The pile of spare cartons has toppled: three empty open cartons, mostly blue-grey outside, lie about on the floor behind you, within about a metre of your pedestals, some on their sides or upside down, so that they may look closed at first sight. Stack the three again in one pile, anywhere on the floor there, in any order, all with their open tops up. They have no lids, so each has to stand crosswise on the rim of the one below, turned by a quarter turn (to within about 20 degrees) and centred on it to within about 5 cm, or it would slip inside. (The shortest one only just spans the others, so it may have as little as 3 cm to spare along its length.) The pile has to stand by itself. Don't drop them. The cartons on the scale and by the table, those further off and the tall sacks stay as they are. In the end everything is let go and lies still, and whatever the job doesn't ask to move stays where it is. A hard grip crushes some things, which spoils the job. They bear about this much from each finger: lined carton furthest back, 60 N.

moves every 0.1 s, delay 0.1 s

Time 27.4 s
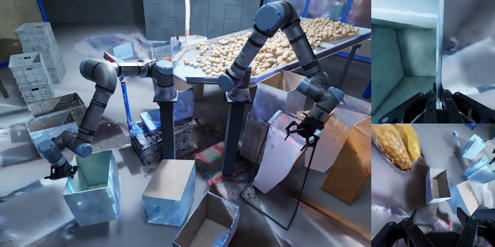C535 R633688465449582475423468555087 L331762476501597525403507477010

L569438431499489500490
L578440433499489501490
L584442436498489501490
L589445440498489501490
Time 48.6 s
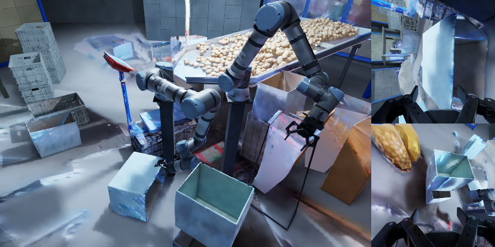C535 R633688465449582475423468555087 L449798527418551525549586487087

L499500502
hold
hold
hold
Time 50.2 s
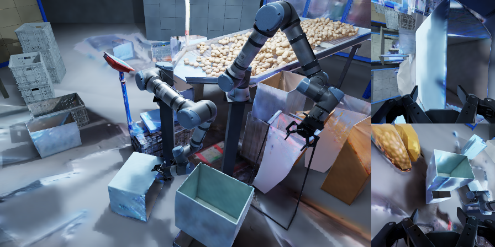C535 R633688465449582475423468555087 L441814530417550525549586487087

L476515507500500500460
L483508504500500500460
L488500503500500500460
L490493502
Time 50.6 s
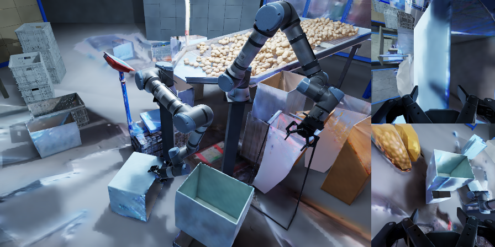C535 R633688465449582475423468555087 L434818532417550525549586487081

L487484503500500500460
L485477504500500500460
L481468504500500500460
L478461505500500500460
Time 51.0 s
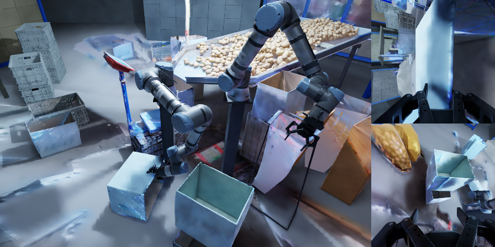C535 R633688465449582475423468555087 L431815533417550525548587487042

L474454506500500500463
L472450507499500500474
L471446506499500500476
L470443506499500500479
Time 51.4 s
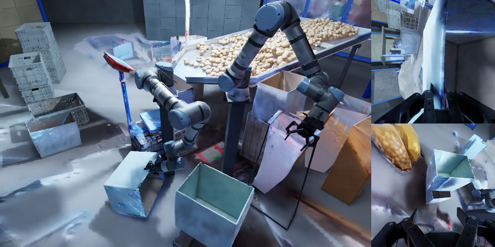C535 R633688465449582475423468555087 L425805535417550526548587487019

L471438502499500499482
L472433499499500499486
L476435495498500495490
L479438493497500492489
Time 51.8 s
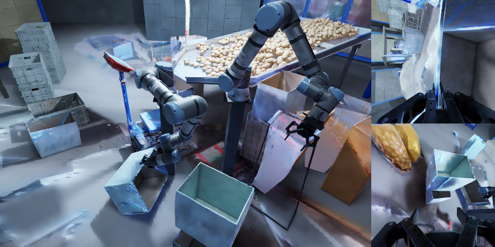C535 R633688465449582475423468555087 L418790536417550525549586487011

L485450491495500484490
L490460489493500477490
L493468488490500471490
L496473487488500466490
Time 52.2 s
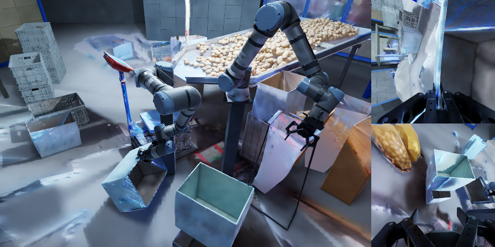C535 R633688465449582475423468555087 L414778534424560524558580484010

L497475485487500461490
L498475484485500459490
L498475483484500456490
L498474482483500455490
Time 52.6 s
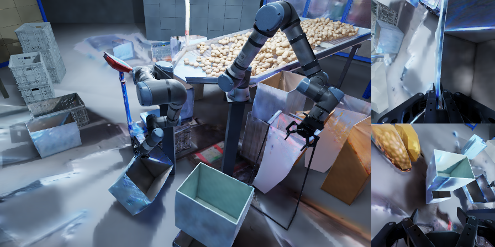C535 R633688465449582475423468555087 L413773532447583518580556477010

L498473481483500455490
L498473481483500456490
L498475482485500462490
L497478484487500468490
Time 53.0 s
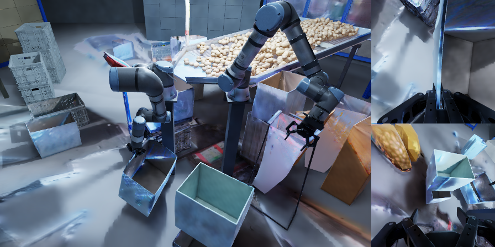C535 R633688465449582475423468555087 L413767529482598508594519471010

L497483487490500477490
L497488491493500485490
L498493494495500492490
L498496496497500496490
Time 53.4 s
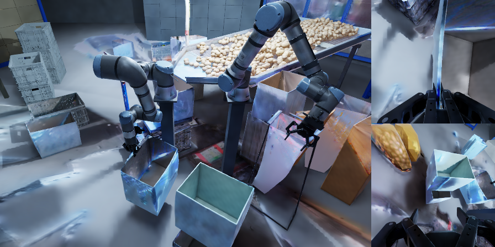C535 R633688465449582475423468555087 L413763526504600500596496471010

L499497497
L499498497
L499498497
L499499498
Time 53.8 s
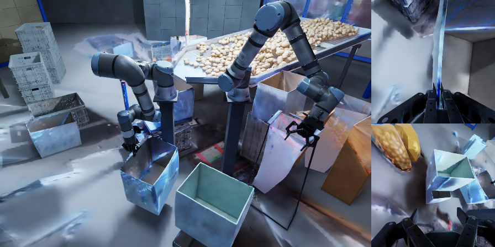C535 R633688465449582475423468555087 L413763525507600498595493471010

hold
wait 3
L497494502
L494488504
L486467509
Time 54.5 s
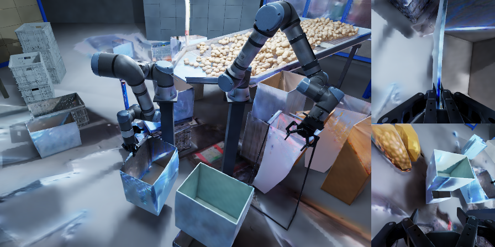C535 R633688465449582475423468555087 L413762525507600497595493471010

L478448515
L474426517500501500490
L472409518
L477397514500502501490
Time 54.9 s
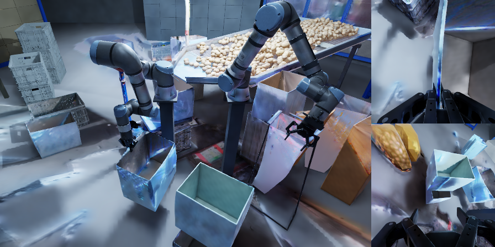C535 R633688465449582475423468555087 L408751527507600497595493471010

L483390511
L494386504500503501490
L503385498
L514386491
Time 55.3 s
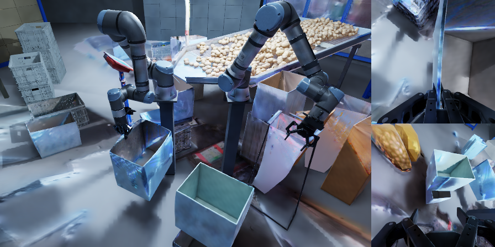C535 R633688465449582475423468555087 L403725528506600497595494469010

L523387484500503500490
L533390478
L539393472500503500490
L547397466
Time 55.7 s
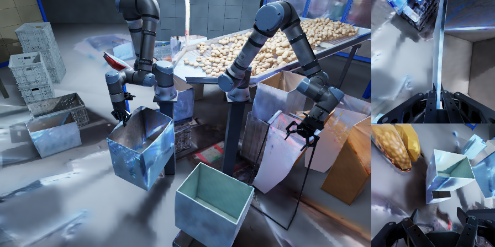C535 R633688465449582475423468555087 L408698525505600497594494467010

L553401462500503501490
L559405458
L563409455
L567414452499502501490
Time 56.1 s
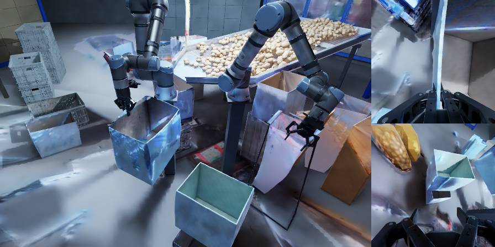C535 R633688465449582475423468555087 L420674515505600496594494465010

L571418450499502501490
L574423447499503501490
L577427445
L580432443
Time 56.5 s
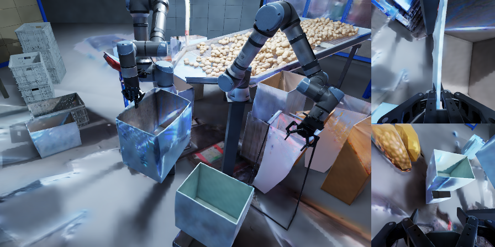C535 R633688465449582475423468555087 L436654503504600496593495463010

L583436441500503500490
L586443439
L588448437500503500490
L590455435
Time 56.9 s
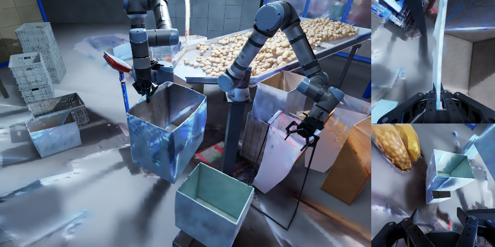C535 R633688465449582475423468555087 L456638489503600495592495461010

L592462434500503501490
L594473433500503501490
L595482432500503501490
L593500433500504501490
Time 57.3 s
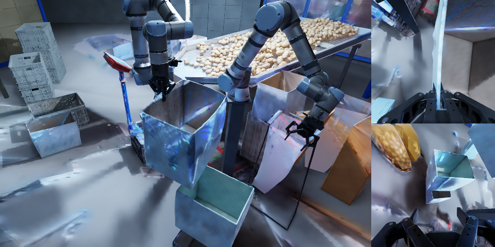C535 R633688465449582475423468555087 L477629473503600495591495459010

L591516434500504501490
L580540443500504501490
L570559450499504501490
L552571463499503501490
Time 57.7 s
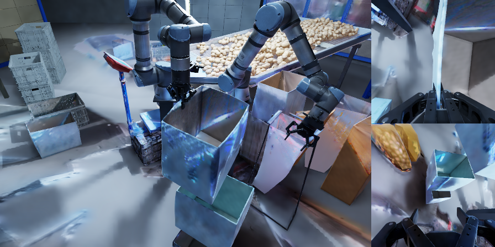C535 R633688465449582475423468555087 L499631458502600495590496456010

L537577474499503501490
L523571484
L512564492
L506549497
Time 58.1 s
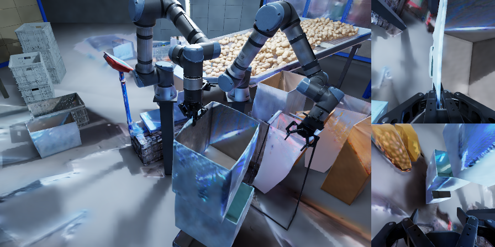C535 R633688465449582475423468555087 L509648451501600493589496454010

L503537499
L501525500
L501515501
L501509501
